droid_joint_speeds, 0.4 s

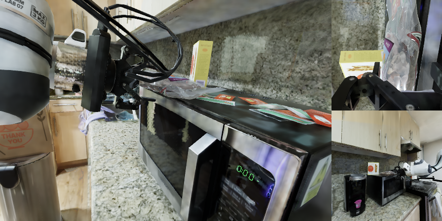R joints 57 -43 -69 -140 -156 147 32, 602 -155 314, 95 -27 -16, -16 3 -99, 76. Camera 315 -465 366, 70 66 -28, 70 -71 7

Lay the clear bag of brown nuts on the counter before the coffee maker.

[0.02, -0.04, -0.01, -0.01, 0.01, -0.02, -0.06, 0.14]
